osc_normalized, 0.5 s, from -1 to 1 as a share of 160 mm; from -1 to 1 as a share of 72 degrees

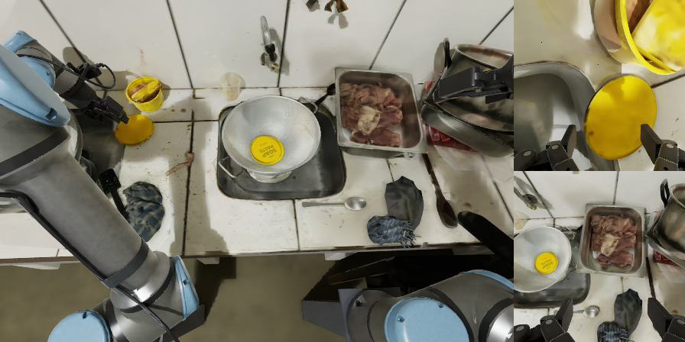R 372 -372 551, 44 -1 -90, -3 -100 -1, 88. L 614 440 181, -8 -41 -91, -16 -89 42, 77. Camera 68 2 901, 44 -3 -90, -3 -100 1

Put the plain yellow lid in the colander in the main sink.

[0.000, 0.000, 0.000, 0.000, 0.000, 0.000, -1.00, -0.005, -0.046, -0.143, 0.000, 0.000, 0.000, -0.75]
